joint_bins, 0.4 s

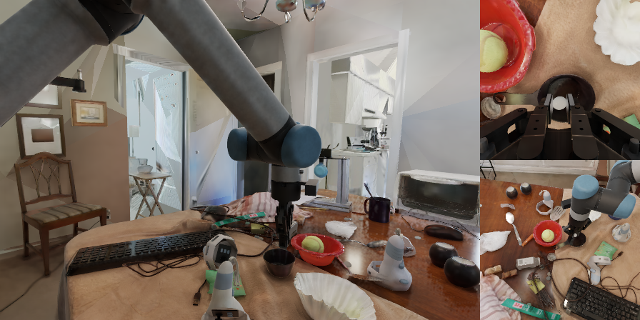R joints -195 -49 92 -133 -90 49, 676 -39 95, 0 0 -100, -90 -44 0, 17. Camera 187 -405 354, 67 74 -9, 74 -67 2

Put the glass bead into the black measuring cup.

128 130 130 124 128 128 0
